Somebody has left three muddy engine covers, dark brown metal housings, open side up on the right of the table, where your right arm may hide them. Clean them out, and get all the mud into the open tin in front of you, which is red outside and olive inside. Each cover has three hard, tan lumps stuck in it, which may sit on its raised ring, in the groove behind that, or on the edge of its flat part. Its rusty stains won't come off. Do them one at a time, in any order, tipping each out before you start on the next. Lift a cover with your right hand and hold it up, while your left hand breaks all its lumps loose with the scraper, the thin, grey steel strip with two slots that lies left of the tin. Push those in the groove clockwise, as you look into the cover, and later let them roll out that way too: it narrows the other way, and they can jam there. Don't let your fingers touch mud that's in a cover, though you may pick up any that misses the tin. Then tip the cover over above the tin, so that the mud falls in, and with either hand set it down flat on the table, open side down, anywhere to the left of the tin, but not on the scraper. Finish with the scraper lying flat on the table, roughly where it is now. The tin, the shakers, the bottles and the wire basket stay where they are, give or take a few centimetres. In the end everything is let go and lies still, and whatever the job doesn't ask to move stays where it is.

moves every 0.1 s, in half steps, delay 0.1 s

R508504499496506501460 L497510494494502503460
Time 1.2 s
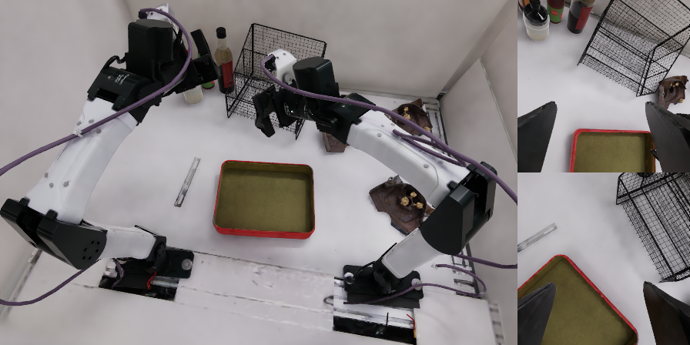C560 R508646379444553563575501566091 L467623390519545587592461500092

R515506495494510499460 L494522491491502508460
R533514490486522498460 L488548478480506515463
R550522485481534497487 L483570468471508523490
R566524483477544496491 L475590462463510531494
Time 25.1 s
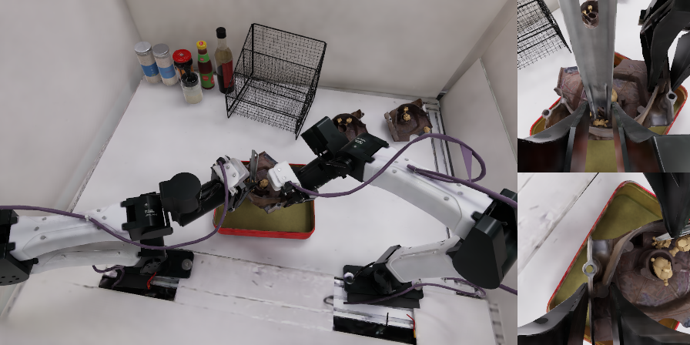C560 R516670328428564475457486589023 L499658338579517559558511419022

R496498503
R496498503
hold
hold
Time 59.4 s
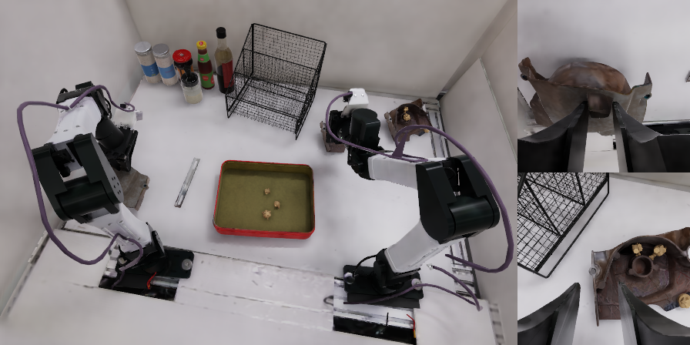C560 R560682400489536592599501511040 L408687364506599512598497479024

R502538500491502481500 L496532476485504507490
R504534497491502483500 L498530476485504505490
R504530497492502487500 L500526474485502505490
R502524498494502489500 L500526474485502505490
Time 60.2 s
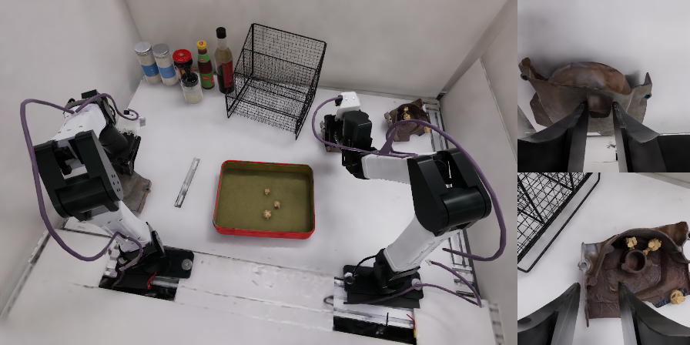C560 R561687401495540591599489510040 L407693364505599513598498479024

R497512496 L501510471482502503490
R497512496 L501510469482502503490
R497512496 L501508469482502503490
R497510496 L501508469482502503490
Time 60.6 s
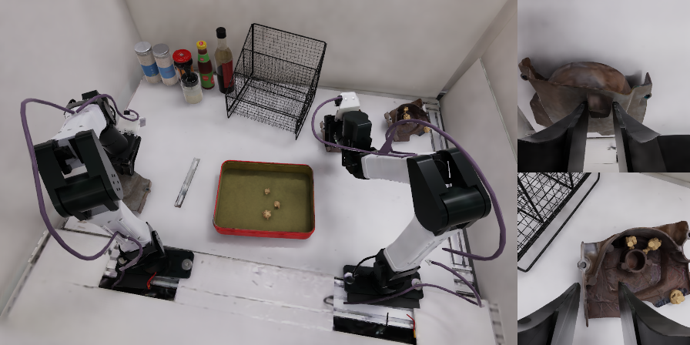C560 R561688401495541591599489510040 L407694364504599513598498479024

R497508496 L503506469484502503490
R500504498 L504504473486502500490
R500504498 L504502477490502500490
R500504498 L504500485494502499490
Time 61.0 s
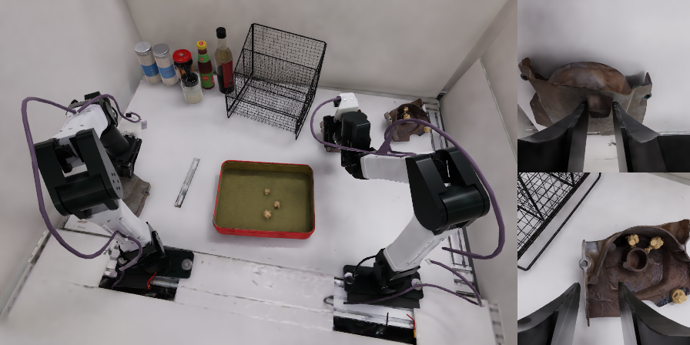C560 R561688400495541591599489510040 L407695362503600509598499478024

L501500494
hold
hold
hold
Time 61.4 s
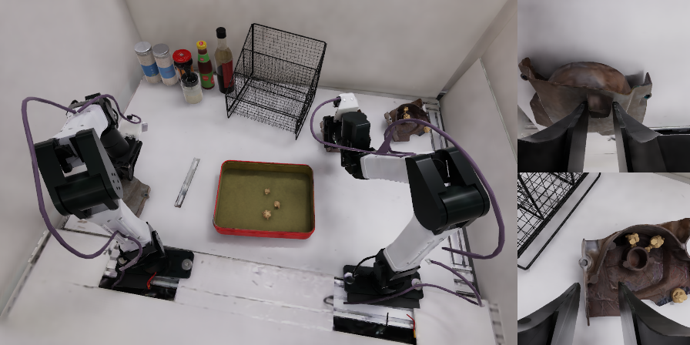C560 R561689400495542591599489510040 L407695361503600506597498478024

hold
L500500502502498500527
L500500502502498500527
L500500502502498500525
hold
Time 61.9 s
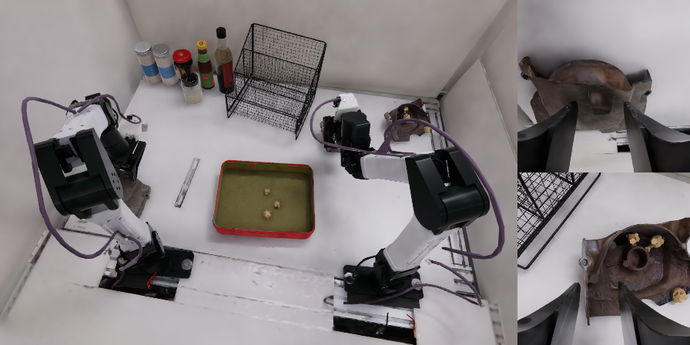C560 R561689400495542591599489510040 L407695361503600506597499477049

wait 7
L500486502
L500472502
L506442501498500500495
L511412504498500500495
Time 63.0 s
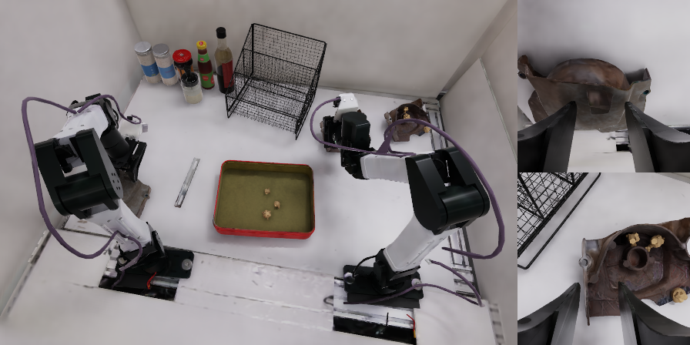C560 R561689400495542591599489510040 L407694360503600505597498478050

L536406506496502501500
L563416500492502499500
L569444486486502498500
L576466481484498499500
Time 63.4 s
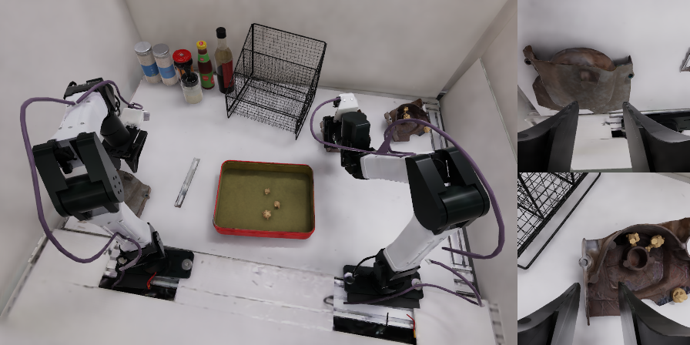C560 R561689400495542591599489510040 L413683362504600503597497476046

L576478483484496503500
L583484486487496504500
L564486493491496506500
L560498494493494507500
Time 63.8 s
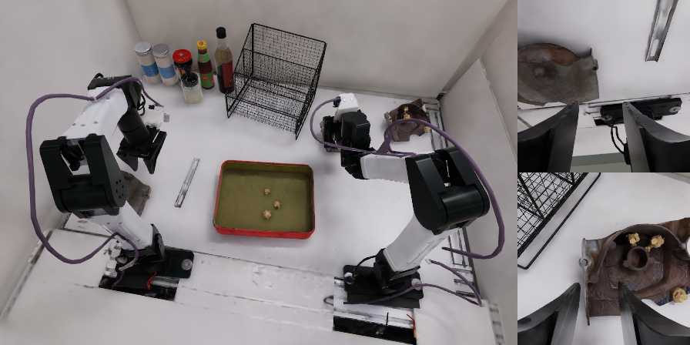C560 R561689400495542591599489510040 L426681359505600495596494473046

L560512494491492508500
L568524495489494510500
L554524493491496508500
L538536496489494508500
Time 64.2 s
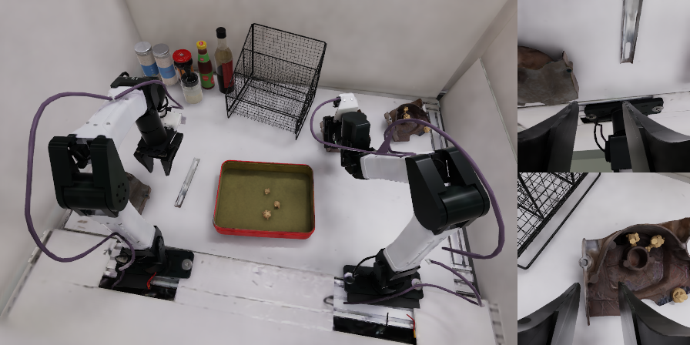C560 R561689400495542591599489510040 L437682358503600491596495473046

L526540500491492508500
L525542504493496509500
L527540506495498507500
L522534509497498507500
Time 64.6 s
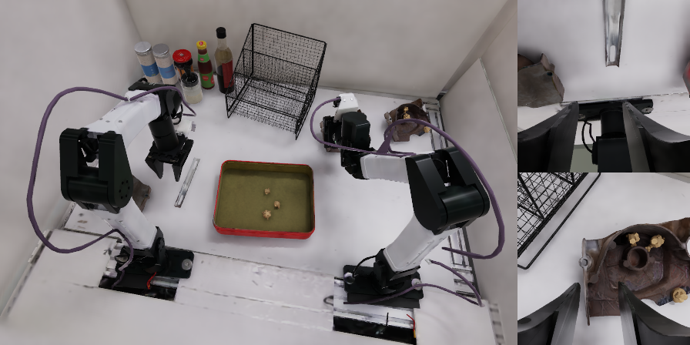C560 R561689400495542591599489510040 L442687356501599486597495475046

L516528510499498506500
L510524509499498506500
L509522507499500506500
L509522507499500506500
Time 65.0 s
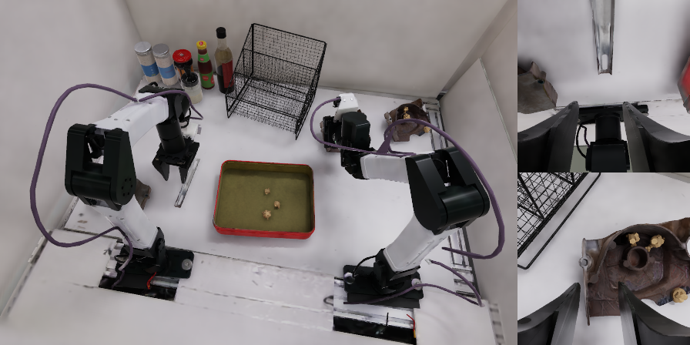C560 R561689400495542591599489510040 L445689356500599485597496476046

L511524506497502507500
L509524507497502507500
L505520505
L501516506
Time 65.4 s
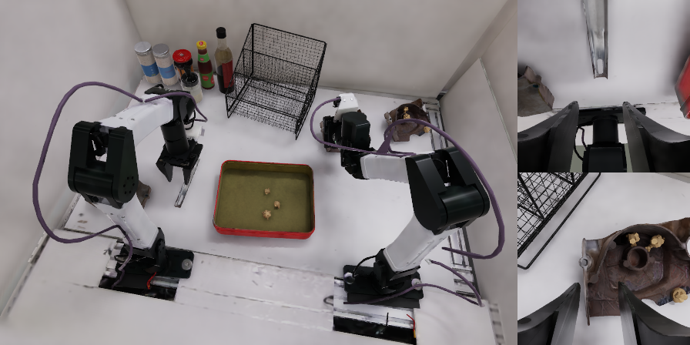C560 R561689400495542591599489510040 L447691356499599484597497476046

L499512504
L499510506
L499510504
L497510505
L499510504
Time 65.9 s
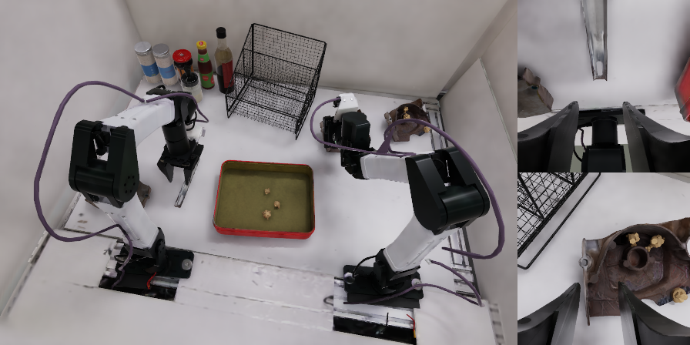C560 R561689400495542591599489510040 L447692356499599484597497476046

L499506504
hold
hold
hold
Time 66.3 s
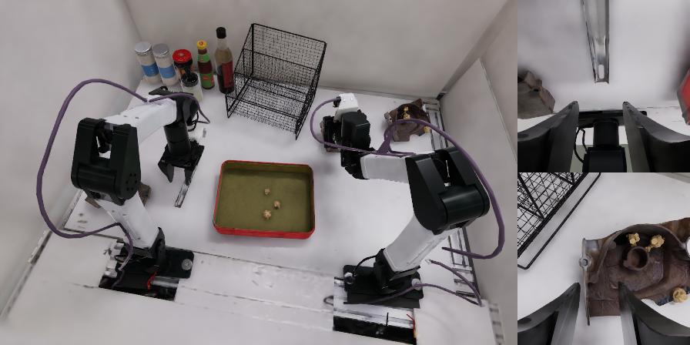C560 R561689400495542591599489510040 L447693357497599484597499475046

hold
R497506505 L500512500
R491514510502500500500 L500526498
R487526516504500501500 L500548498
R485524521507498503500 L500560498
R488512524511500502500 L500556502502498498500
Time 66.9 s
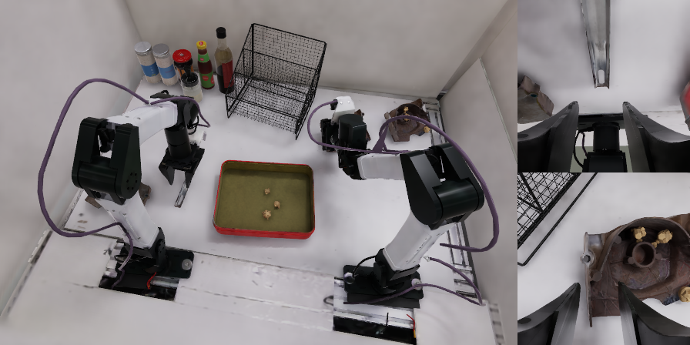C560 R560694400495544590599488511040 L446697356497598483597499475046

R490506526511500504500 L501546508
R490502526513500504500 L504536512506498497500
R490502526511500504500 L502530510506498497500
R492494524511500502500 L501522506
